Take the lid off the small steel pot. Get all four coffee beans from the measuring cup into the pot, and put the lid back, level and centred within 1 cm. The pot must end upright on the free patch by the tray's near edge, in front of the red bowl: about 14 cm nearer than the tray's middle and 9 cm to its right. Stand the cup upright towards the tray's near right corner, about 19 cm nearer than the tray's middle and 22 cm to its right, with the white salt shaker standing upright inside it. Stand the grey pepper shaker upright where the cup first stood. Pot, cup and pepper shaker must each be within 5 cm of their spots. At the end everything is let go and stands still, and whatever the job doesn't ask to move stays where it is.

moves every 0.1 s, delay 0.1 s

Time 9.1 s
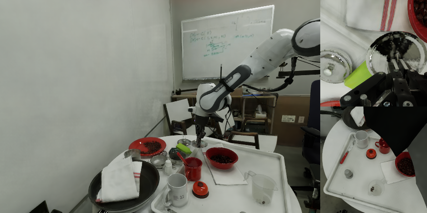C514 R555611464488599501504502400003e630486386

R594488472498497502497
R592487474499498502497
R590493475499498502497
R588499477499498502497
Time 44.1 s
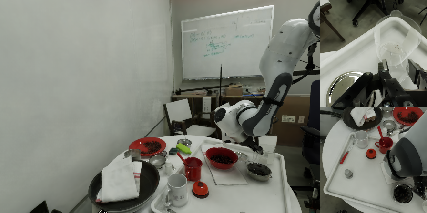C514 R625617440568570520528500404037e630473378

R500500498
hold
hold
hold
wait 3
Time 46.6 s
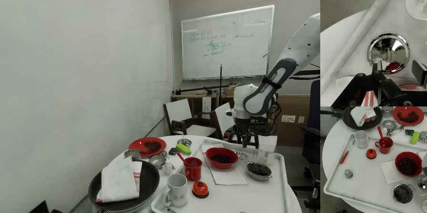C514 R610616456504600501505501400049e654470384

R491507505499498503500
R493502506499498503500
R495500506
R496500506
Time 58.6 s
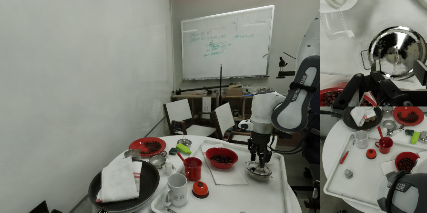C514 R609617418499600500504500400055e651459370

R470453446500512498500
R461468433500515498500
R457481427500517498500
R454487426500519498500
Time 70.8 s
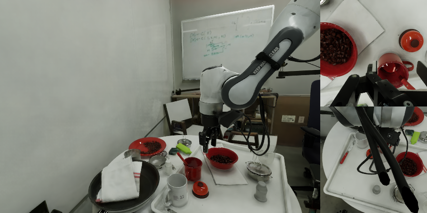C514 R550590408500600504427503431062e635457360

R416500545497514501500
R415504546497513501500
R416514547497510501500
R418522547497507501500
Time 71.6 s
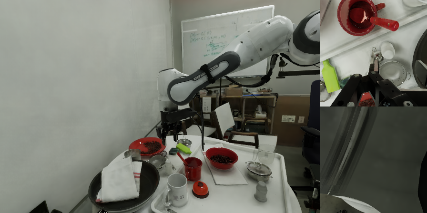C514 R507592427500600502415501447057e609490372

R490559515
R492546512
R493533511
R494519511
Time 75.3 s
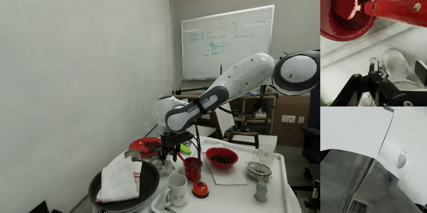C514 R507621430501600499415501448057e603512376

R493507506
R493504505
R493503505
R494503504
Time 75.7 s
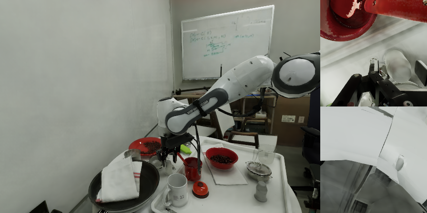C514 R506623431501600499415500448057e603514376

R494504504
R495504503
R496504502
R497502502
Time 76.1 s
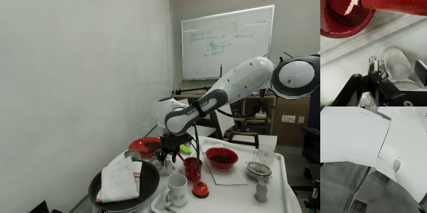C514 R505623432500600500415500448057e602515375

hold
hold
hold
R502499500
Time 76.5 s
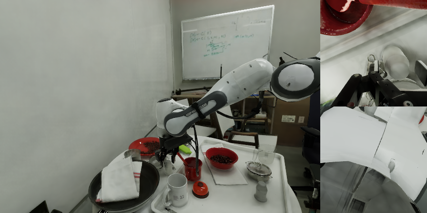C514 R504624432500600501415500448057e602517375

R502500499
R502500498
R502500498
R502500498
R502500499
R502500499
R502500499
R502500499
R502500499
R502499499
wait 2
R501498500
R501498499
R500498499499500500460
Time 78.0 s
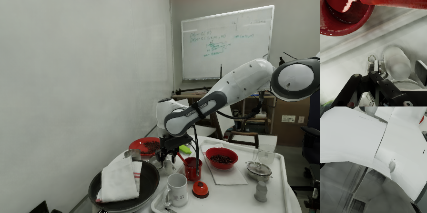C514 R505624432500600500415500448057e602517375

R500498499499500500460
R500498499499500500460
R500498499500500499460
R501499499500500499463
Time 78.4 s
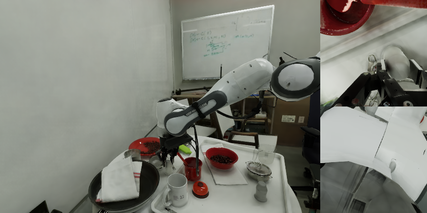C514 R505624432500600500415500448037e602517375

R501500499499500499464
R500500499500500499464
R500500499500500500464
R499499500
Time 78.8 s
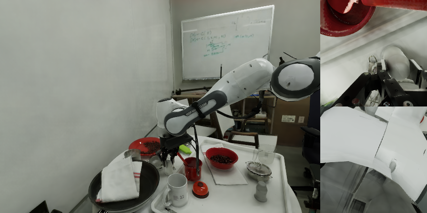C514 R505624432500600500415500448037e602516375

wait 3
R499493500
R500485500
R500470500
R502458499
R504443498
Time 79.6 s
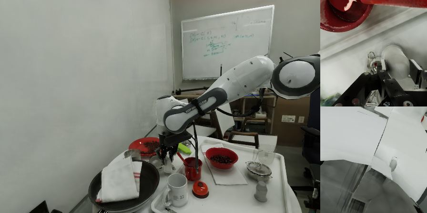C514 R504619432500600501415500448037e602513375

R507432498
R527433499
R546438499
R570461500
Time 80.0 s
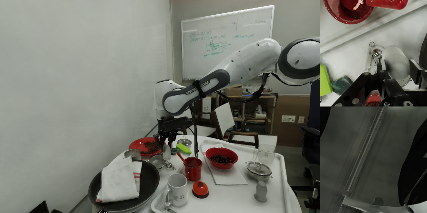C514 R505600433499600501415500448037e606501375

R587481500
R595496499499502500490
R597504497499504500490
R595504494500505501490
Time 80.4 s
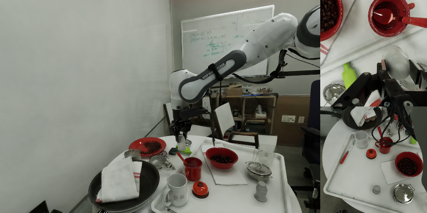C514 R527592437501600499414501449037e619482376

R592501494501506501490
R589499494501507502490
R588497496502507502490
R587497498502508502490
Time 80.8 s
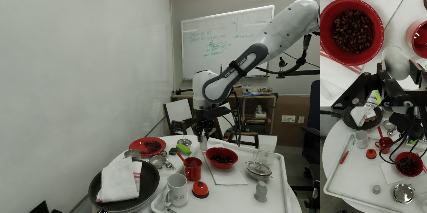C514 R555595438502600498411501455037e632469374

R587497500502508502490
R585497501502508502490
R583497502503508503490
R582496503503508503490
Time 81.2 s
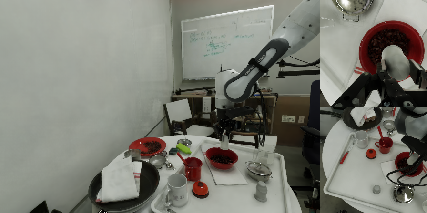C514 R582596439503600497407501463037e643460370

R581496504503508502490
R580496505503507502490
R579496506504507502490
R572496507504506502490
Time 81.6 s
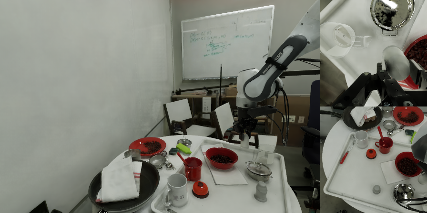C514 R609597440502600497404501472037e652455366

R567496507504505502490
R554496507503503502490
R544496508503502502490
R530496508504501502490
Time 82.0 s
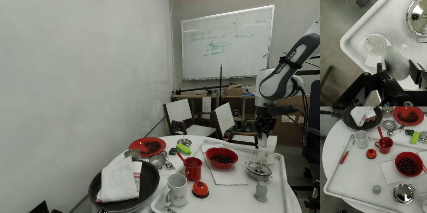C514 R631597441502600496402501478037e658452363

R519496508504500501490
R508496508504499501490
R501495508503499501490
R497495508503499501490
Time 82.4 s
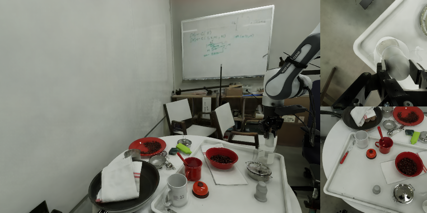C514 R638597441501600497402501479037e660452362

R497495508503499501490
R497495508503499501490
R497496508503499501490
R497496507503499501490
R498498505
R498499503
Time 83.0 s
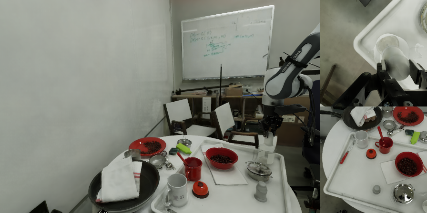C514 R638596443501600499402501479037e660451361

hold
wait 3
R499507500
R499514500
R499526500
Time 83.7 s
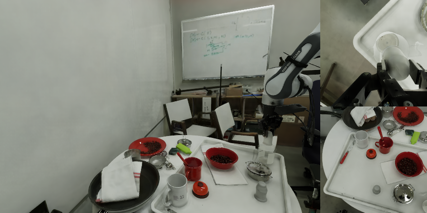C514 R638596443500600500402500478037e660451361

R500537500
R501548501
R502555502
R502554503
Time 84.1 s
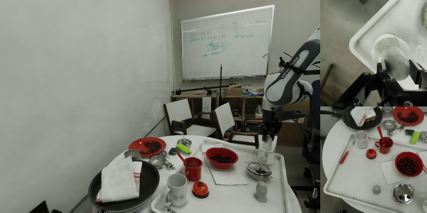C514 R637604442499600500402499478037e660455367

R501549505
R500539508
R500530509
R500522509
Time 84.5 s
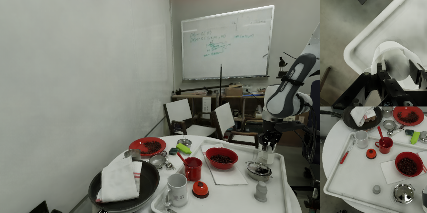C514 R638617441499600499403499477037e659461375

R500517508
R500513508
R501510507
R501508507
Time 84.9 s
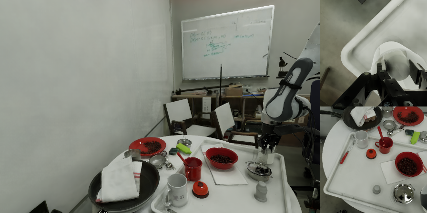C514 R637620441499600499403499477037e658463378

R501507506
R501507506
R501507505
R501507504
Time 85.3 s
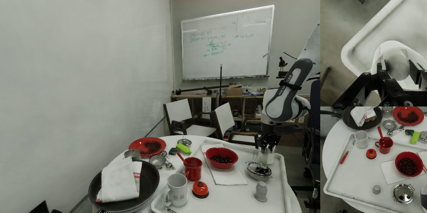C514 R638620442499600500403499478037e658464378

R500505503
R500503502
hold
hold
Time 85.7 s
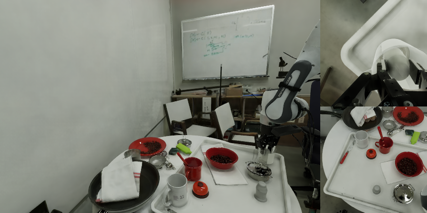C514 R638622443500600500402500478037e658465380

hold
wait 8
R500500498500500500514
R500500498500500500506
R500500498500500500506
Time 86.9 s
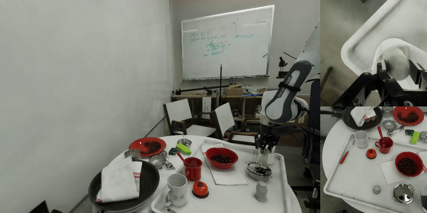C514 R638622443500600500402500478037e658465380

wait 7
R500493499
R500487499
R500475499
R500464499
R500449499
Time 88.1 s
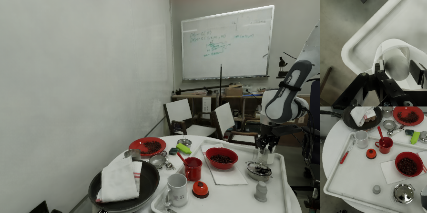C514 R638621443501600500402501478042e658464378

R500438499
R500434497500501501520
R501435496499500502520
R501443495499499502533
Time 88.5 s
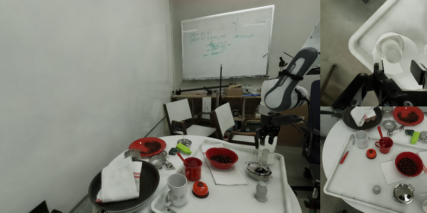C514 R637607444502600500402502479049e659457370

R501451495500499502524
R501463495500499502521
R500472495500499502513
R500482495
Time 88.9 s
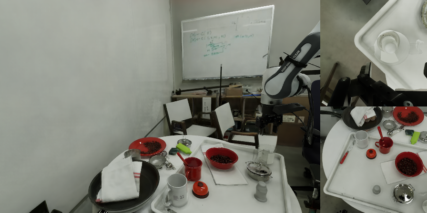C514 R638595444502600500402503479082e660451361

R500488496499499503500
R500491497499499503500
R500492498499499503500
R499492499
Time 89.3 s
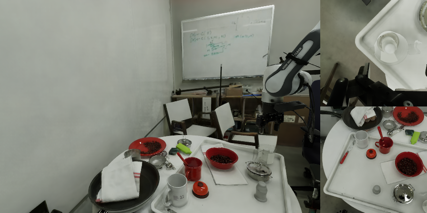C514 R638593443502600500402502479084e660450359

R498491499
R499492500
R500494500
R500496500
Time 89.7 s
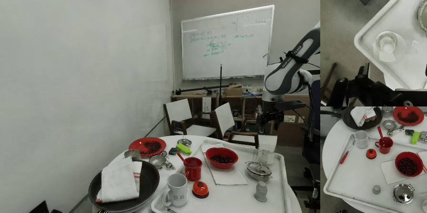C514 R638592443501600499402500479084e660450358

hold
hold
hold
hold
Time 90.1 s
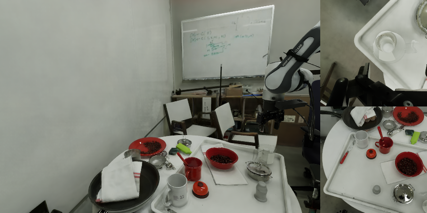C514 R638590443500600499402500478084e660449357

hold
hold
hold
hold
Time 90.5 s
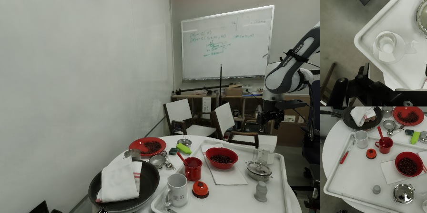C514 R638590443500600499402500478084e660449357

hold
hold
hold
hold
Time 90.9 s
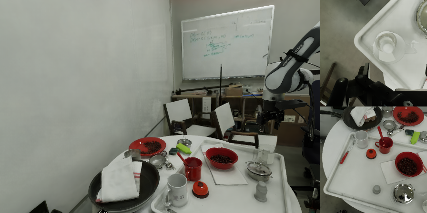C514 R638590443500600499402500478084e660449357

hold
hold
hold
hold
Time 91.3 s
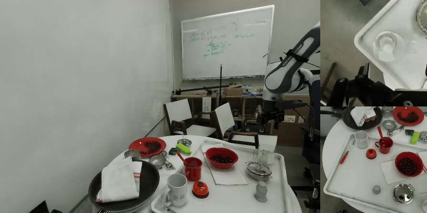C514 R638590443500600499402500478084e660449357

done
